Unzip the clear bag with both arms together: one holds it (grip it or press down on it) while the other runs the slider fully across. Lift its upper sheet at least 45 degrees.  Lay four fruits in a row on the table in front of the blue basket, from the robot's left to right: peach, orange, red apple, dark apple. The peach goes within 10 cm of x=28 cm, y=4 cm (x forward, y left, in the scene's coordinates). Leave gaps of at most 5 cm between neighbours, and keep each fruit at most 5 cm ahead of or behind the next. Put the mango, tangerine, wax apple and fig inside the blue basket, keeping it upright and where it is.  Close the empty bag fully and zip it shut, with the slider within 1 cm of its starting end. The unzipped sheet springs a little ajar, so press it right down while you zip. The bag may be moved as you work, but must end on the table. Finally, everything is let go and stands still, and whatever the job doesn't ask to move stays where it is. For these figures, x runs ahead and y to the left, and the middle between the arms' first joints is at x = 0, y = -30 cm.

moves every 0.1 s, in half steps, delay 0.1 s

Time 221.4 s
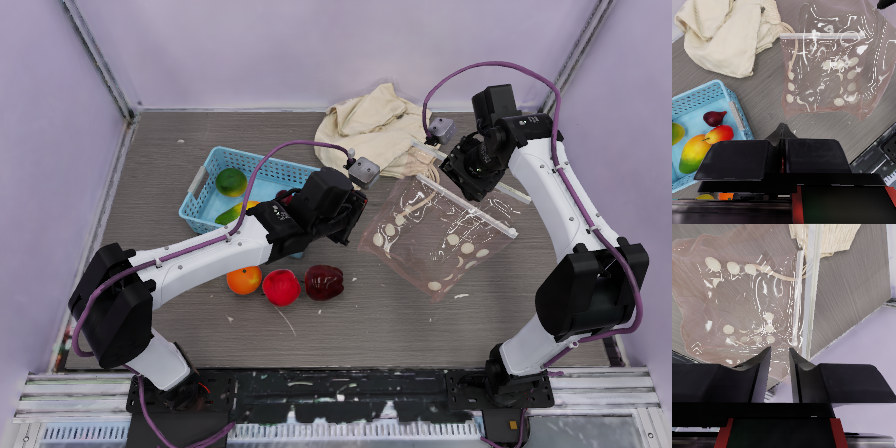C559 R572687384487592536563479575030 L514694371553560560575499434000

R531542510490494498500 L588480526515514487500
R537552509488496497500 L604480530515516487500
R532546506490496498500 L585482523513514489500
R531548501490496498500 L583486523513514489500
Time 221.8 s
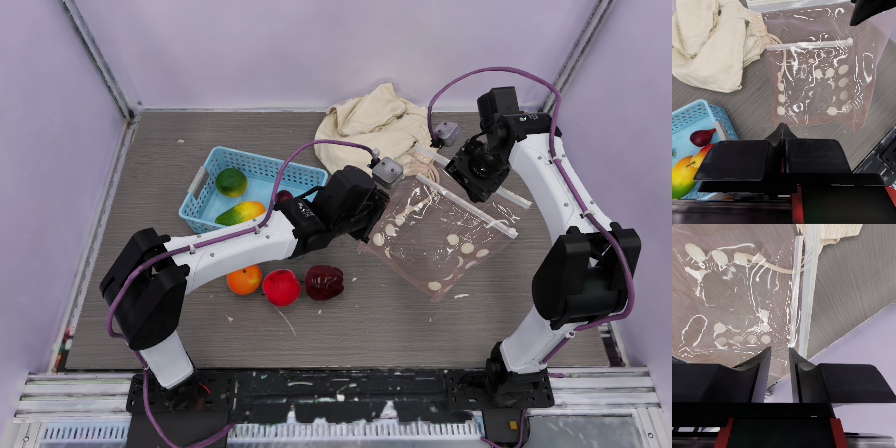C559 R576694386489594531563482576030 L526696374558558558571499430000

R527546500490496500500 L585486523513514489500
R531552499490496500500 L602486529515518487500
R525544498490496500500 L585486523513514489500
R526544494490496498500 L579498522513516489500
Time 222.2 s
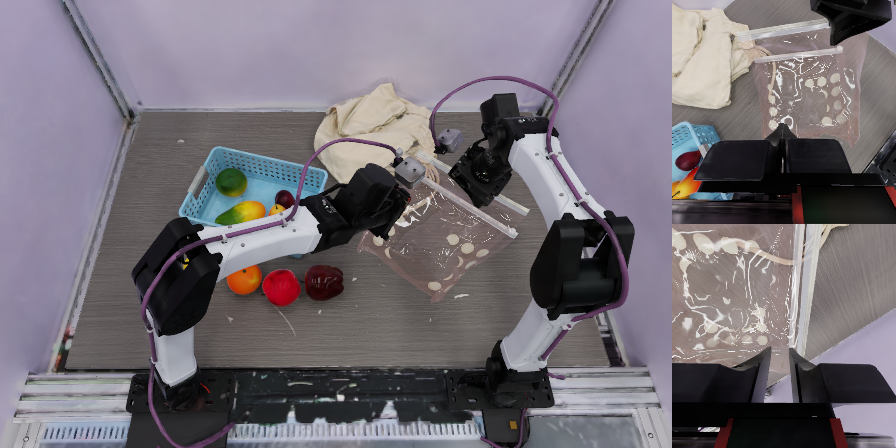C559 R579701387490596527563485576030 L537699377562556555566499425000

R524538494490496498500 L578504526513518489500
R531544493490496498500 L593508533515520487500
R527536492490498498500 L576504527513518489500
R548536487492498492500 L550510516511512490500
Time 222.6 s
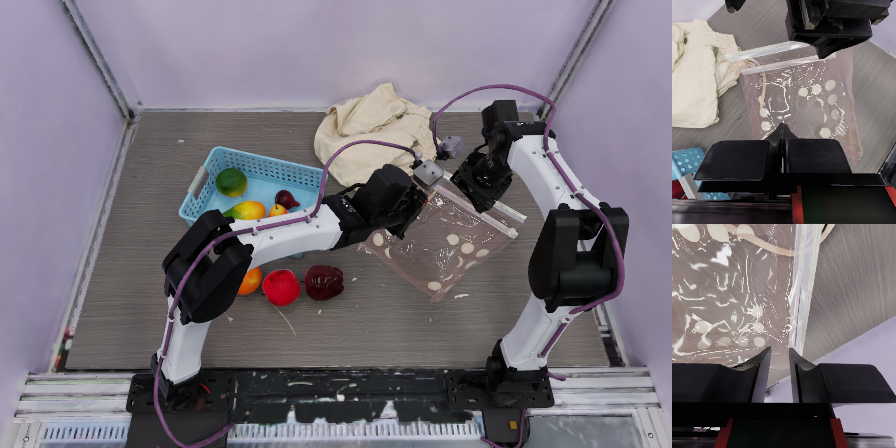C559 R582706387491597523563488577030 L546705380567554551561500421000

R568530484491498485500 L529510507511508490500
R589532481490498481500 L525508508511504488500
R594532480491500479500 L519520507511502490500
R577528480490498481500 L512530501507502496500
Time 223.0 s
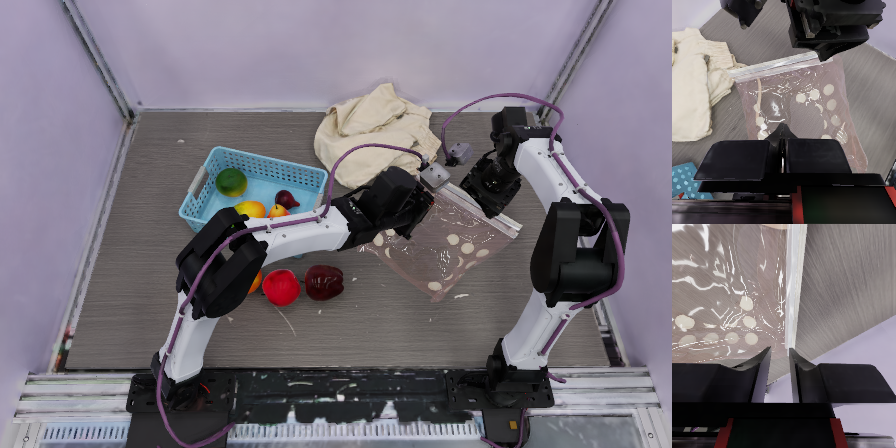C559 R591710386496598521564486576030 L549706381570551551559500419000

R564522481492496482500 L508528500505502497500
R556518483492496484500 L508522500
R553516484491496485500 L507522498
R550516481491498487500 L505524497
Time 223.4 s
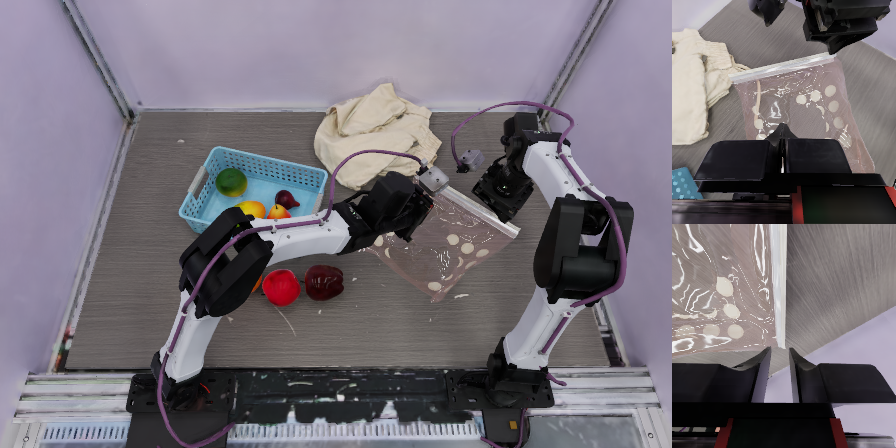C559 R598713385501598519563484576030 L549708382571549551559500419000

R544516482492498490500 L503524497
R537512482492498490500 L503524497
R529510482494496492500 L503524495
R523508483493496494500 L501528494
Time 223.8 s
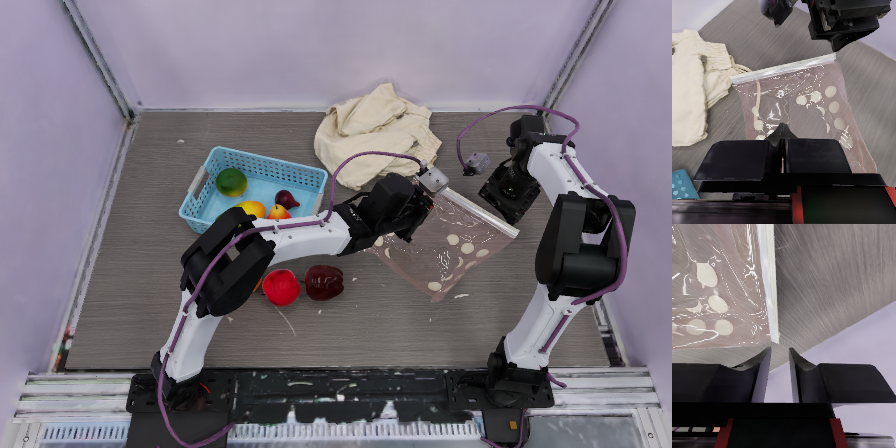C559 R601714385505598518563483576030 L550709382571548551559500419000

R519506482493496494500 L501532494
R516504483493498494500 L501536494
R516504483493498496500 L501534496
R516504483493498496500 L500532494
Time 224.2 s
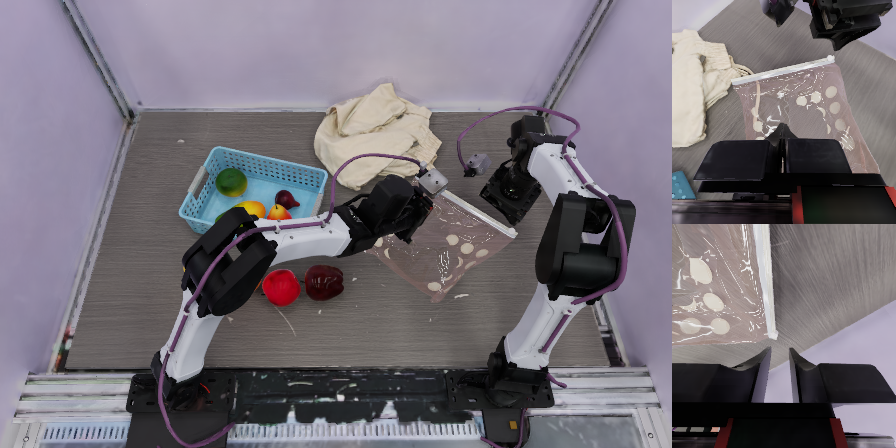C559 R602714385505598518562482577030 L550710382571547552559499419000

R513506483495498497500 L498532493
R508506483494500499500 L498532493499502506500
R503504488 L498532493499502506500
R501496496 L498532493499502506500
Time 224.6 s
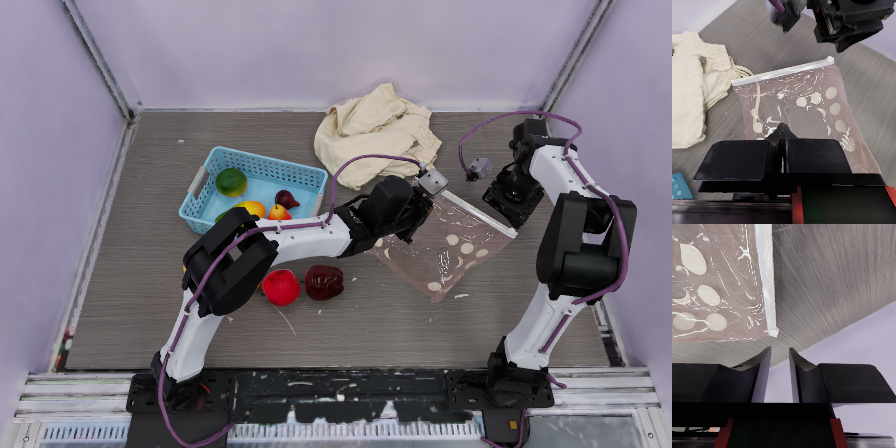C559 R604716383506599516561483577030 L550710382572546552559499419000

R500494500 L496530491499502506500
R500494500 L494530490498502508500
R500494502 L494528490496502507500
R499494504 L494528490496502509500
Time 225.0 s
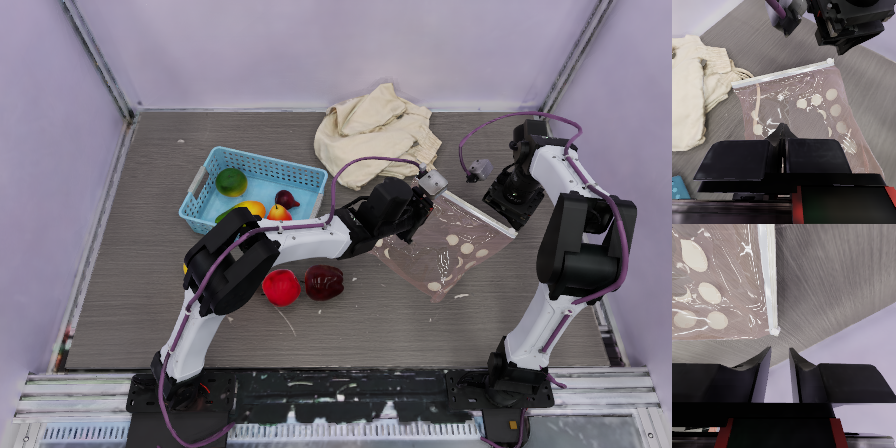C559 R604716383506599515561484578030 L551710383573544553558500419000

R499494504 L492526490494500509500
R500494506 L492526490494500509500
R500494506 L492526490494500509500
R500494506 L492526490494500507500
R499496506 L492524490494500507500
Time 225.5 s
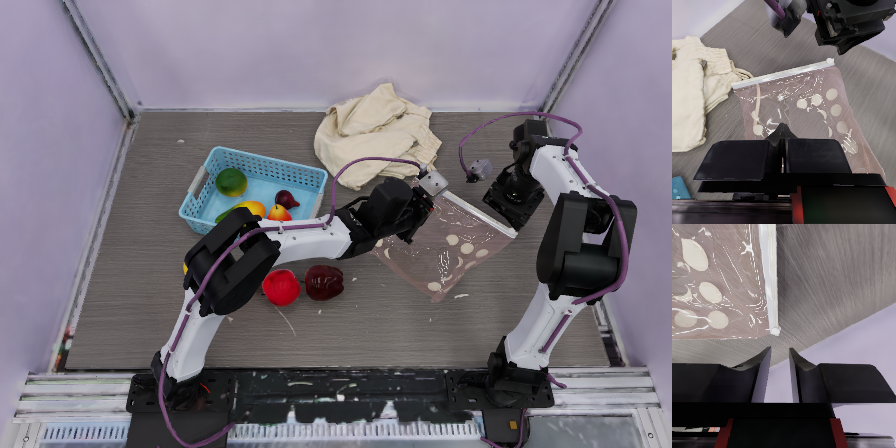C559 R604715383506599515561484578030 L551710383573544553558501419000

R499498504 L494522492494500507500
L494522492494500507500
L494522492494500507500
L494520492494500507500
L494520492494500507500
L494522492494500507500
L494520492494500507500
L494520492495500505500
L494520492495500505500
L494520492494500507500
L494520492495500505500
R491514502500498498470 L494520492495500505500
